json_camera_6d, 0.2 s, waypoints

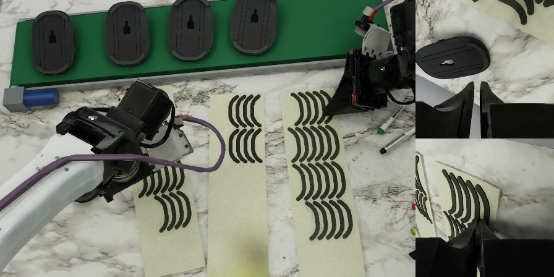R 227 -59 911, -59 10 80, 81 13 58, 0. L -173 65 826, -13 16 98, 47 88 -8, 9. Camera 852, -9 -38 -92
{"right": {"position": [0.227, -0.059, 0.911], "rotation": [0.044, -0.986, 0.161, 0.805, 0.131, 0.579], "gripper": 0.000}, "left": {"position": [-0.173, 0.065, 0.826], "rotation": [0.871, -0.455, 0.187, 0.475, 0.877, -0.077], "gripper": 0.009}}

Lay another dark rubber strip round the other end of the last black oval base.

{"right": {"position": [0.231, -0.051, 0.918], "rotation": [0.048, -0.980, 0.191, 0.826, 0.147, 0.545], "gripper": 0.000}, "left": {"position": [-0.132, 0.075, 0.811], "rotation": [0.960, -0.228, 0.163, 0.257, 0.949, -0.185], "gripper": 0.009}}
